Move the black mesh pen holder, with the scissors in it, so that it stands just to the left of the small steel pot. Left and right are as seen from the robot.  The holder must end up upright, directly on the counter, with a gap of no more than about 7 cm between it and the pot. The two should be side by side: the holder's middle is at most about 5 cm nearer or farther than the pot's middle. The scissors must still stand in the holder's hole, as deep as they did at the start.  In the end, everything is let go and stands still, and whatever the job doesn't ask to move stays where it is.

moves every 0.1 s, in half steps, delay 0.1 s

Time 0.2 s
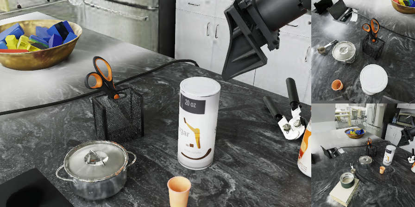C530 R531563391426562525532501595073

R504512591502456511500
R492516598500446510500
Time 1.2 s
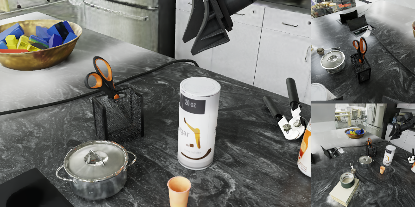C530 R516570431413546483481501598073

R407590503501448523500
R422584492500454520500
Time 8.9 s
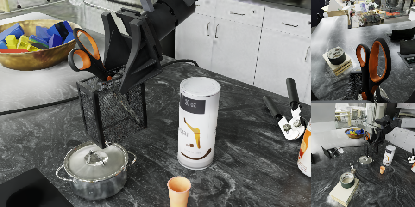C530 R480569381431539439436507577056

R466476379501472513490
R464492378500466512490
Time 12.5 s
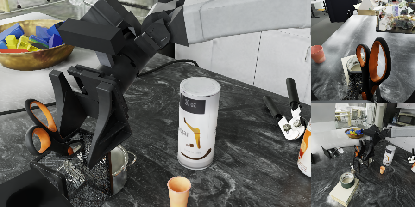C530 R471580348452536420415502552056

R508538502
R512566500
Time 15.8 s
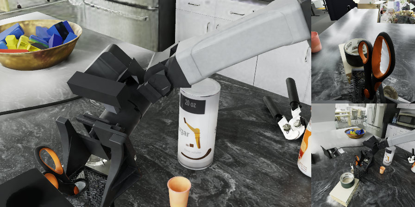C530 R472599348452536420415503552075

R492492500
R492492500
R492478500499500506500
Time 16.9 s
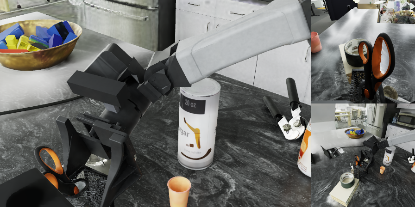C530 R472599348452536420415503552075

R522398552502500521500
R528400569502500521500
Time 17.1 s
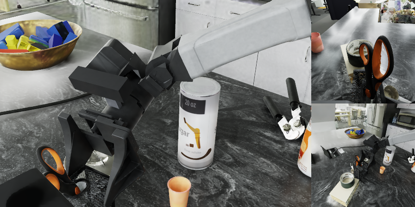C530 R474597349453537420415503552075

R533404576500498520500
R530412563499496522500
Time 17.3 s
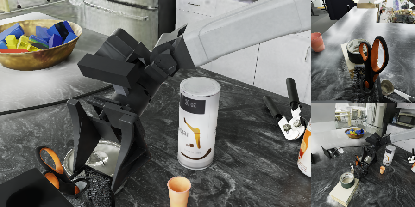C530 R477594355452537421415504553075

R520416549501496525500
R513420527503496525500
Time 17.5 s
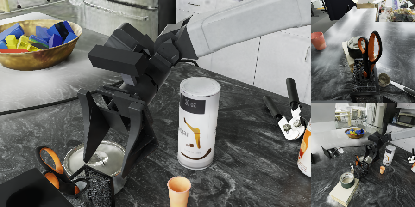C530 R479593360452537421416505554075

R505420513501496523500
R503424505502496521500
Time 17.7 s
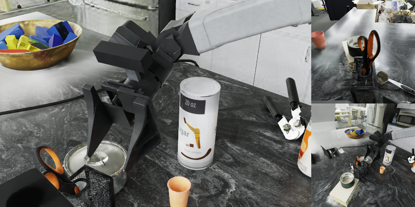C530 R480592362451536421415503553075

R503430505500496518500
R501432506501498516500
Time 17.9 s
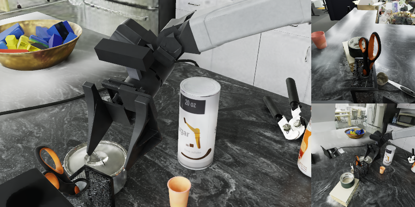C530 R480592362452536420415502552075

R501432506501498516500
R501436506501500515500
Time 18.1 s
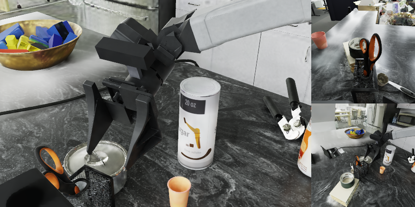C530 R480590362452535420415500552075

R501454506500500510500
R502482502
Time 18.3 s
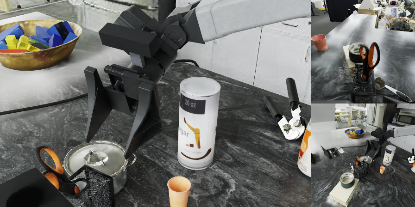C530 R480584363450533420415496552075

R500506500
R500516500
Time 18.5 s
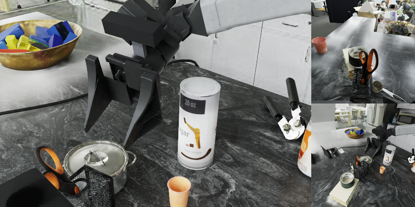C530 R480581363449532420415494552075

R500516500
R500516500
R500516500
R500516500
R500516500
R500514500
R500514500
R500514500
R500514500
R500514500
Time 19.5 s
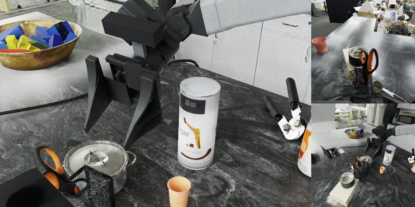C530 R480581363449532420415494552075

R500510500
R500506500
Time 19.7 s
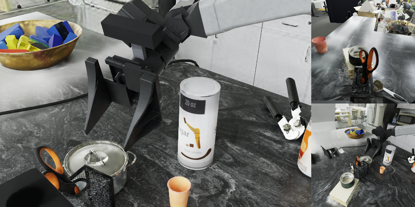C530 R480582363450532420415495552075

R500504500
hold
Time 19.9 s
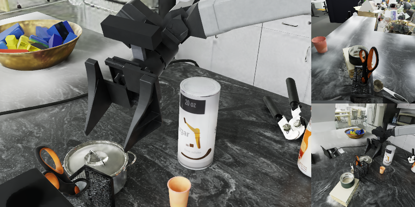C530 R480582363450532420415495552075

hold
hold
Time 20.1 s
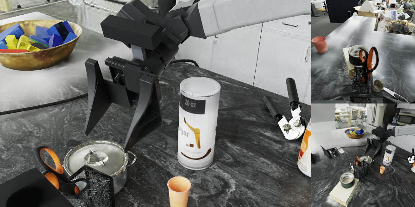C530 R480582363450532420415495552075

hold
hold
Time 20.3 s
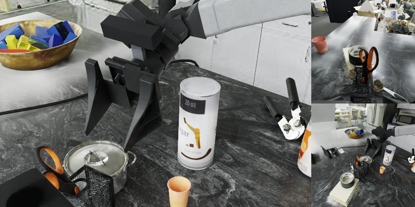C530 R480582363450532420415495552075

done
